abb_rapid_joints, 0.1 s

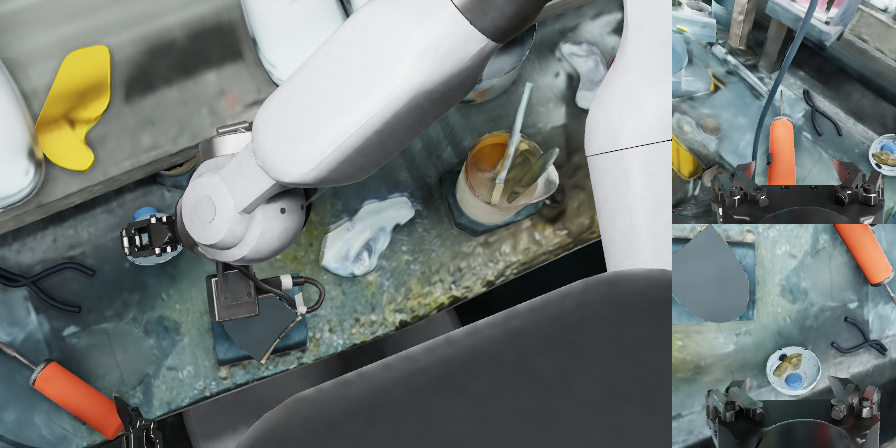R joints -139 -79 81 114 2 -23 -31, 343 107 87, 22 32 -92, 13 92 36, 87. L joints 139 -71 -16 -138 -37 -17 -34, 173 254 77, 75 25 -61, 55 -76 36, 87. Camera 118 -4 1024, 18 -7 -98, -36 -93 0
T_ROB_R: MoveAbsJ [-138.5,-79.0,81.1,114.3,2.2,-23.5,-31.1], vmax, fine, tool0;
T_ROB_R: g_MoveTo 87.1;
T_ROB_L: MoveAbsJ [138.5,-70.9,-15.9,-138.3,-37.0,-17.3,-33.9], vmax, fine, tool0;
T_ROB_L: g_MoveTo 86.5;

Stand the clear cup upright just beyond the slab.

T_ROB_R: MoveAbsJ [-139.4,-79.8,82.1,114.0,0.8,-24.8,-32.0], vmax, fine, tool0;
T_ROB_R: g_MoveTo 87.4;
T_ROB_L: g_MoveTo 87.8;
